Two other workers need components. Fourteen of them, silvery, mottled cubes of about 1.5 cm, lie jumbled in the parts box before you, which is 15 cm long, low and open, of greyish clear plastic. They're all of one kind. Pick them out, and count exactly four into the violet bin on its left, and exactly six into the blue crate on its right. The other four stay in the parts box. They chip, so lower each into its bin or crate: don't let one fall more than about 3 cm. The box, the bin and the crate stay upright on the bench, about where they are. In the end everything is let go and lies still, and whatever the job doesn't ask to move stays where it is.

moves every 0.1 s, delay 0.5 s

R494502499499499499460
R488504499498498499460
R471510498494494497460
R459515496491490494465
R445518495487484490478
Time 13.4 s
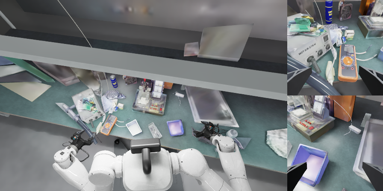C562 R590772330461559571588501547089e601702214 L387772318524559578596499471090e430753218

R440521494484481487491
R436521495483477484500
R437523495483476482500
R438525496485475481500
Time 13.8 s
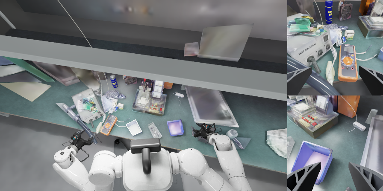C562 R581776330460566563585500553032e605701220 L387772318524559578596499471090e430753218

R439529494486474479500
R444534494488476478500
R447537494490476478500
R454536495493481482500
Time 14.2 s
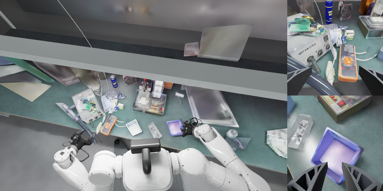C562 R559786328465588532568500573023e614699247 L387772318524559578596499471090e430753218

R458532497496485487500e429507573
R472523498497491492500e446500546
R485515500499494495500
R495508501
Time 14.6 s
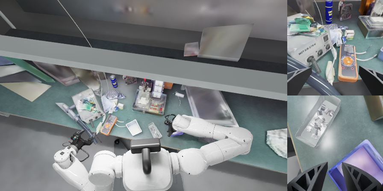C562 R537799327487599506542500591023e608696294 L387772318524559578596499471090e430753218

R498503499e493497505
Re496495503
hold
hold
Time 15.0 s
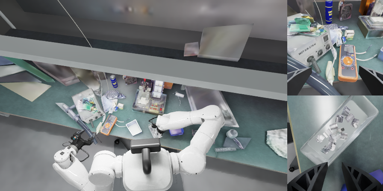C562 R525809326500600500528500596023e589698319 L387772318524559578596499471090e430753218

hold
R496499505500495499500
R492498509500489499500
R487497515500476497500e461472519
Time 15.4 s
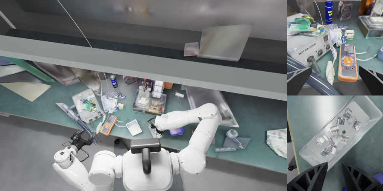C562 R525809326500600500528500596023e586697322 L387772318524559578596499471090e430753218

R486496518500465495500e444461521
R487495522502461494500
R489496519502462495500
R488496519503462495500
R487495520504462495500
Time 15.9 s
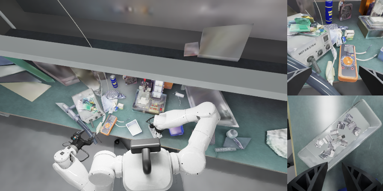C562 R521809329501600499510501599023e578693325 L387772318524559578596499471090e430753218

R488496517503472496500
R492497514502482497500
R497499508501491498500
R500499503
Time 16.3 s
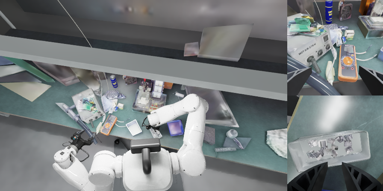C562 R515807337507600503455500589023e559681330 L387772318524559578596499471090e430753218

hold
hold
hold
R500503499
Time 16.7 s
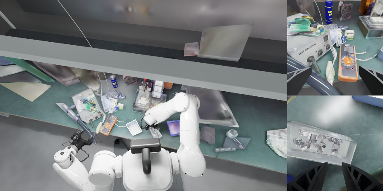C562 R511806342509599509431500572023e548676331 L387772318524559578596499471090e430753218

R499507498
R498517496
R497524495
R499526497
R501525501
R502520502
R502515501
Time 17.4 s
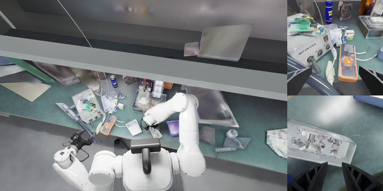C562 R511809342509599509431500572023e546679331 L387772318524559578596499471090e430753218

R501510501
R501508500
R500505500500500500483
R500503500500500500483
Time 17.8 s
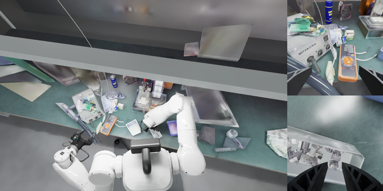C562 R511818341509599509431500572023e544686332 L387772318524559578596499471090e430753218

R500501500500500500491
R500501500500500500493
R500501500500500500493
R500501500500500500493
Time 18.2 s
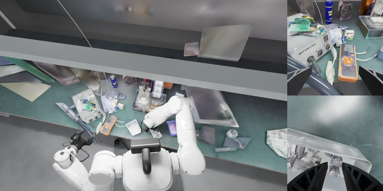C562 R511822341509599509431500572015e544689333 L387772318524559578596499471090e430753218

R500497499
R500493499
R499485498
R498480498
R499472499
R501466501
R502473503
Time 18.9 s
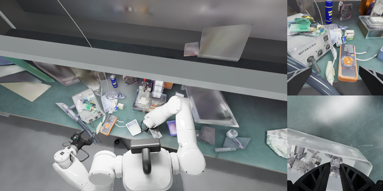C562 R511821341509599509431500572014e544687333 L387772318524559578596499471090e430753218

R502483503
R502493500
R500497499
R500499498
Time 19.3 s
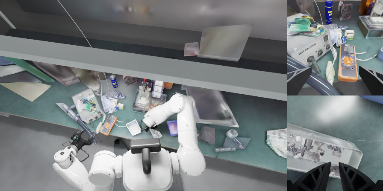C562 R511810341510599509431500572014e545681332 L387772318524559578596499471090e430753218

hold
hold
hold
hold
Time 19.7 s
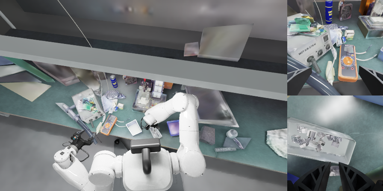C562 R512806342509599509431500572014e547676331 L387772318524559578596499471090e430753218

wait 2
R493498499499501501490
R487496498
R470490497499502502490
R457487495498503502490
R442487494498504504490
R436489492497505505490
R434496491497505505490
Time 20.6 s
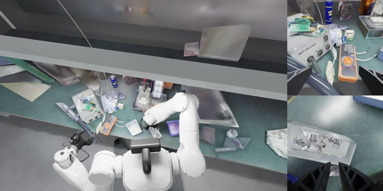C562 R510805341509599507432500573014e546676330 L387772318524559578596499471090e430753218

R435502492497505504490
R448519493498503503490e470536497
R459534496500502502490e473543496
R479543495
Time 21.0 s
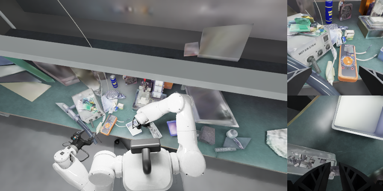C562 R489800339505600503437501577014e538678330 L387772318524559578596499471090e430753218

R491543498
R500532501
R500521501
R499510502500500500514e503513500
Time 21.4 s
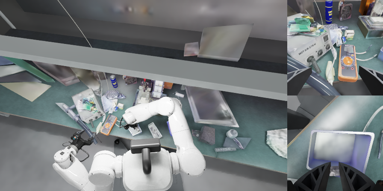C562 R468807337500600500441500581014e527689329 L387772318524559578596499471090e430753218

R500504501500500500508e505510501
R499501501500501501505
hold
hold
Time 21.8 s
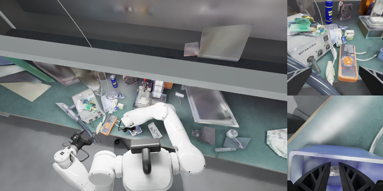C562 R466819336500600500441500581014e522700328 L387772318524559578596499471090e430753218

hold
hold
R500494500
R500487500
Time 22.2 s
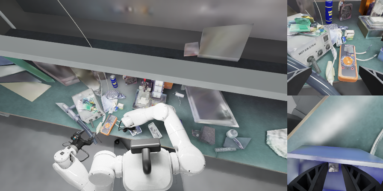C562 R466820337500600500441500581021e523703328 L387772318524559578596499471090e430753218

R501470501
R503458500
R515456503
R527461503500501500500
R545477506500504500500
R555490507500505500500
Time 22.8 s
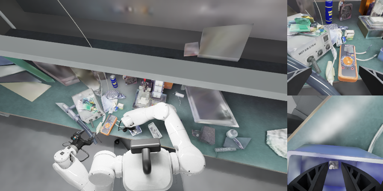C562 R466815337500600500441500581021e525698329 L387772318524559578596499471090e430753218

R565503507499507499500
R564508508499507500500
R558513506499505500500
R550514505500504499500
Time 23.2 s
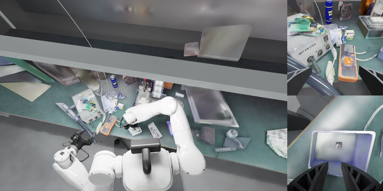C562 R476800338499600501443499582021e537687331 L387772318524559578596499471090e430753218

R534511503500503499500
R522508502e518505498
R510503501e511504499
R504501498
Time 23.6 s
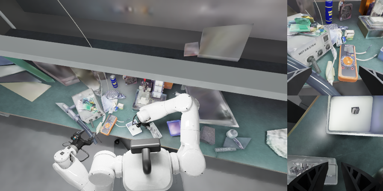C562 R500803340499600500450500586021e554684332 L387772318524559578596499471090e430753218

hold
hold
hold
R498503499
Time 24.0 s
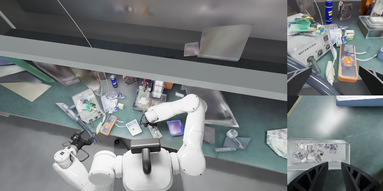C562 R510806341500600500452500588021e562684331 L387772318524559578596499471090e430753218

R497507499
R495516498
R493523497
R496526497
R498525499
R500520500
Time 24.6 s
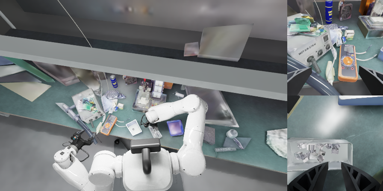C562 R510807340500600500452500588021e562687331 L387772318524559578596499471090e430753218

R501515500
R501511501
R501509501
R500505501500500500484
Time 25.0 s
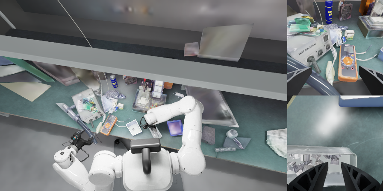C562 R508817339500600500452500588021e559693332 L387772318524559578596499471090e430753218

R500503501500500500484
R500501501500500500492
R500501501500500500492
R500501501500500500492
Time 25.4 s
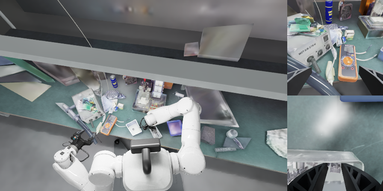C562 R508821339500600500452500588021e558696332 L387772318524559578596499471090e430753218

hold
R501497500
R501493500
R501485500
R500480500
R501472502
R504467503
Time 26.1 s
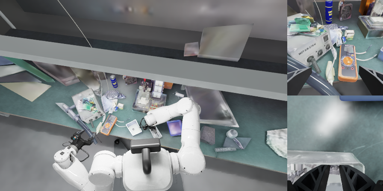C562 R508821339500600500452500588014e558696332 L387772318524559578596499471090e430753218

R506474504
R505484503
R503493501
R502498500
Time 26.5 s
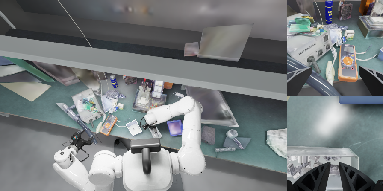C562 R508814339500600500452501588014e560691332 L387772318524559578596499471090e430753218

hold
hold
hold
hold
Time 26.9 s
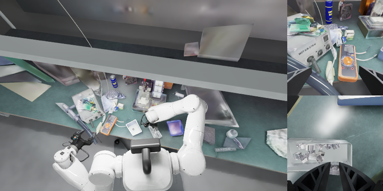C562 R510806341500600500452500588014e563685331 L387772318524559578596499471090e430753218

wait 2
R494497499
R488495497
R471489493
R460486490
R446486486
R439488484
R436496483
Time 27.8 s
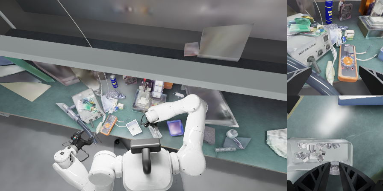C562 R509806340500600500452500588014e561685331 L387772318524559578596499471090e430753218

R439503484
R453521487e453519494
R464535490e458524491
R484542496
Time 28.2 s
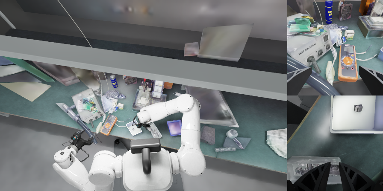C562 R490800336501600500452501588014e549687332 L387772318524559578596499471090e430753218

R494541497
R500530500
R500519500
R498508501501500500514
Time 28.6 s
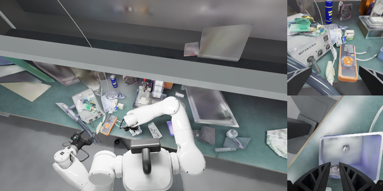C562 R470807331500600500452500588014e533694331 L387772318524559578596499471090e430753218

R499504500500500500508
hold
hold
hold
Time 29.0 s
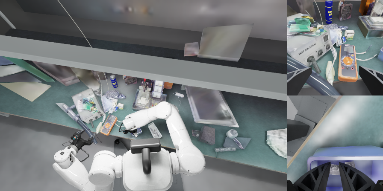C562 R469820331500600500452500588014e527702330 L387772318524559578596499471090e430753218

hold
R500493500500500500504
R500486500
R501469500
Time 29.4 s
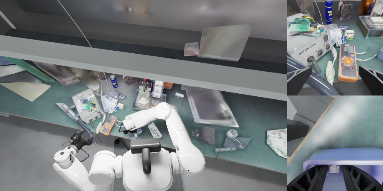C562 R468821331500600500452500588022e526703329 L387772318524559578596499471090e430753218

R504456500
R517455502
R531462501
R550478502e539464504
R560491503e543469501
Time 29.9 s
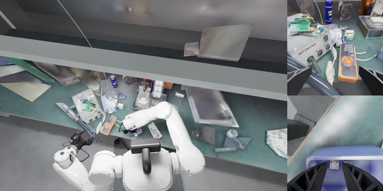C562 R469815331501600500452501588025e529698330 L387772318524559578596499471090e430753218

R569503504
R568507502
R561510501
R554512501
